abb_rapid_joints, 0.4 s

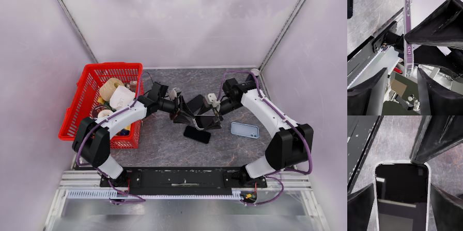R joints 16 90 76 -75 -65 -90, 226 -92 203, -25 87 -42, 96 28 2, 75. L joints -34 94 68 -16 50 -63, 240 -39 206, -5 -90 -43, 14 -43 89, 39. Camera -109 17 851, 49 3 -87, 1 -100 -3
T_ROB_R: MoveAbsJ [15.6,90.2,75.8,-74.7,-65.1,-90.1], vmax, fine, tool0;
T_ROB_R: g_MoveTo 75.0;
T_ROB_L: MoveAbsJ [-34.3,94.4,67.6,-16.4,50.1,-62.7], vmax, fine, tool0;
T_ROB_L: g_MoveTo 39.2;

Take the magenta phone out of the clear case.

T_ROB_R: MoveAbsJ [15.7,90.3,75.8,-74.7,-65.1,-90.0], vmax, fine, tool0;
T_ROB_R: g_MoveTo 34.1;
T_ROB_L: MoveAbsJ [-36.6,98.6,72.0,-16.7,49.7,-63.4], vmax, fine, tool0;
T_ROB_L: g_MoveTo 38.3;
